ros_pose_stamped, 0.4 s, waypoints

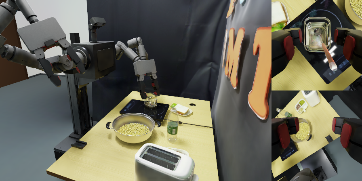R 180 -507 432, 55 -1 -83, -52 -78 -34, 106. L 433 70 148, 30 -27 -91, -67 -74 0, 106. Camera 750 -1147 652, -32 88 -34, 94 34 0
right_pose: {position: {x: 0.1795, y: -0.5068, z: 0.4315}, orientation: {x: -0.903, y: 0.316, z: -0.275, w: 0.091}}
right_gripper: {position: 0.1060}
left_pose: {position: {x: 0.4334, y: 0.0699, z: 0.1482}, orientation: {x: 0.913, y: -0.351, z: 0.193, w: 0.076}}
left_gripper: {position: 0.1060}

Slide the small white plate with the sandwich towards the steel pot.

right_pose: {position: {x: 0.1796, y: -0.5067, z: 0.4317}, orientation: {x: -0.903, y: 0.316, z: -0.275, w: 0.091}}
left_pose: {position: {x: 0.4556, y: 0.0698, z: 0.2151}, orientation: {x: 0.889, y: -0.404, z: 0.205, w: 0.058}}
